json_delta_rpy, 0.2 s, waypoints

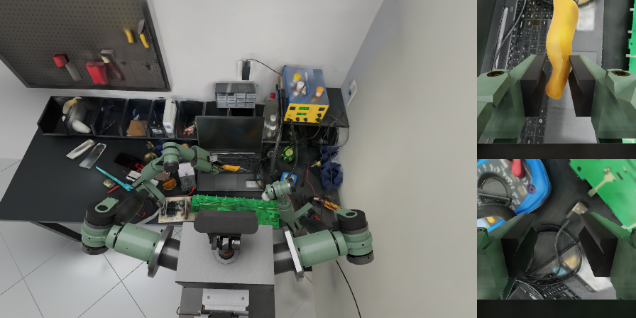R 326 -209 80, 38 -17 -91, -60 70 -38, 36. L 413 60 166, 19 -54 -82, -98 -14 -14, 19. Camera -185 -22 1294, 50 0 -87, 3 -100 2

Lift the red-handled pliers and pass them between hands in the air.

{"right": {"position": {"x": -3.1, "y": -42.0, "z": -11.1}, "rotation": {"roll": -4.1, "pitch": 0.5, "yaw": -6.5}}, "left": {"position": {"x": 22.8, "y": 54.3, "z": 17.1}, "rotation": {"roll": 10.5, "pitch": 2.4, "yaw": 13.4}, "grip": 0.00}}
